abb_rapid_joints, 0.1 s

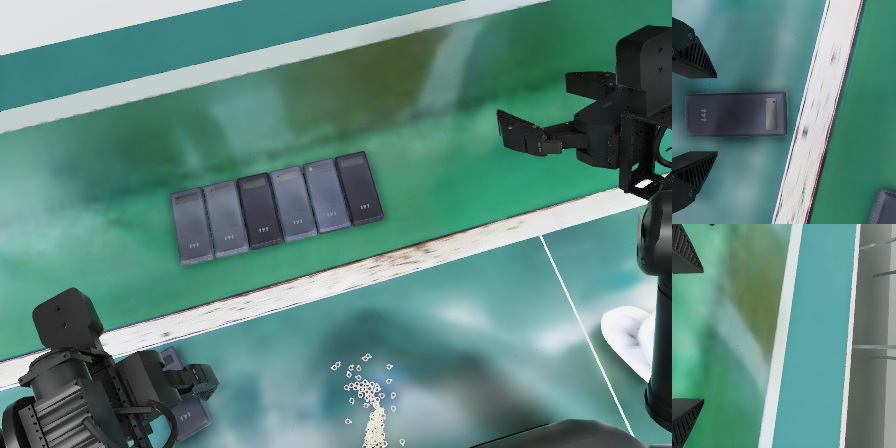R joints 5 -13 -21 -138 12 74 49, 479 -345 122, 77 21 -60, 25 -97 -2, 108. L joints -9 69 -36 -144 144 12 90, 233 193 41, -3 -2 -100, 25 -97 1, 70. Camera 150 12 743, 34 -10 -93, -28 -96 0
T_ROB_R: MoveAbsJ [4.5,-13.2,-21.2,-137.9,12.1,74.2,48.7], vmax, fine, tool0;
T_ROB_R: g_MoveTo 107.8;
T_ROB_L: MoveAbsJ [-9.3,69.5,-35.6,-144.3,143.8,12.5,89.8], vmax, fine, tool0;
T_ROB_L: g_MoveTo 69.8;

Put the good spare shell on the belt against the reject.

T_ROB_L: MoveAbsJ [-14.0,70.8,-42.0,-144.5,144.4,10.4,88.6], vmax, fine, tool0;
T_ROB_L: g_MoveTo 68.9;
